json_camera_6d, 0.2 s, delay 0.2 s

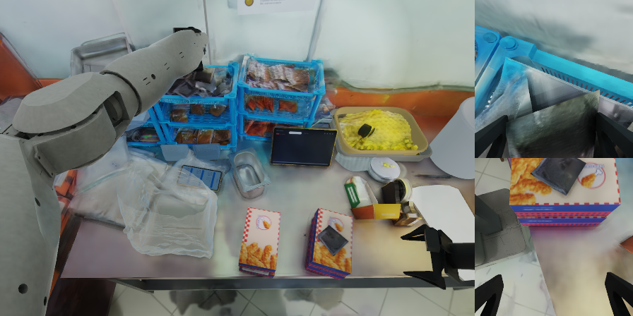R 454 259 625, -58 30 76, 30 -78 54, 90. L -204 -327 855, -37 -2 93, 91 -19 36, 75. Base. Head 0 55. Camera 849, 0 -58 -82
{"right": {"position": [0.454, 0.259, 0.625], "rotation": [-0.758, -0.543, -0.360, 0.305, -0.784, 0.541], "gripper": 0.090}, "left": {"position": [-0.204, -0.327, 0.855], "rotation": [-0.173, -0.981, -0.092, 0.913, -0.195, 0.358], "gripper": 0.075}, "base": [0.000, 0.000, 0.000], "head": [0.000, 0.954]}

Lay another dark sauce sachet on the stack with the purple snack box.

{"right": {"position": [0.454, 0.259, 0.625], "rotation": [-0.759, -0.543, -0.359, 0.305, -0.784, 0.541], "gripper": 0.090}, "left": {"position": [-0.180, -0.317, 0.829], "rotation": [-0.067, -0.997, -0.050, 0.957, -0.078, 0.280], "gripper": 0.072}, "base": [0.000, 0.000, 0.000], "head": [0.000, 0.955]}
